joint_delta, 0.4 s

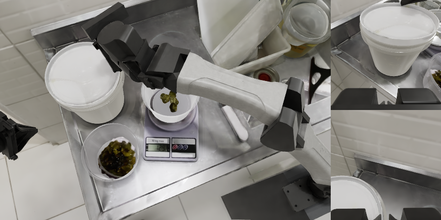R joints 45 139 138 -27 28 9, 509 74 191, 88 22 -42, 28 -96 7, 13. L joints 19 103 77 -40 57 62, 403 339 121, 47 -72 -50, -83 -55 2, 4. Camera 84 99 764, 35 -14 -92, -38 -93 0

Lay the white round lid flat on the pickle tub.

R507469482551520466501 L500500500500500500501
